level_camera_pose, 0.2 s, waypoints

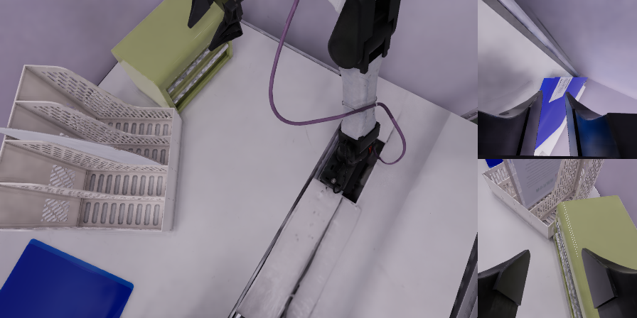R -85 474 408, -75 27 -61, -65 -11 75, 68. L -327 692 -377, -77 56 -31, -52 -83 -20, 30. Camera 736, -1 97 25, 100 1 0
R479618352425527439435489575068 L418673156423556469448417480030

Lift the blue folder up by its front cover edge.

L418672156422555469449416480031
